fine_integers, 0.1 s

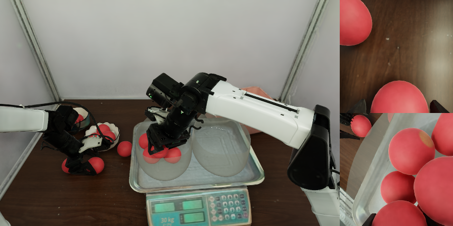R 256 42 177, 9 40 -91, 54 -79 -29, 51. L 311 273 36, 4 -49 -87, -99 -11 1, 74. Camera -162 14 657, 77 -1 -64, -1 -100 0
25638,4197,17737,-26484,-7588,-2800,5097,31084,27318,3572,20413,-18274,5273,7438

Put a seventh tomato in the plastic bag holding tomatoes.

25195,4457,17738,-26289,-7467,-2569,4858,30906,27316,3012,20581,-18123,5323,6923
